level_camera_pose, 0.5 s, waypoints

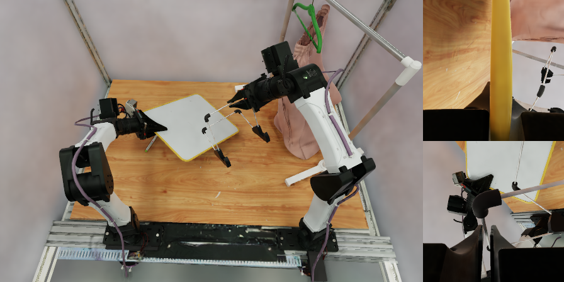R 62 594 508, -54 74 41, 42 65 -63, 3. L -194 790 549, 79 41 46, 35 -91 22, 3. Camera 963, -1 85 53, 100 1 0
R515649377446574541542565437003 L452697387579541546535409522003

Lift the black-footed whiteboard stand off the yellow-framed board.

R515649377446574541542565437000 L465701371591539514537408514000
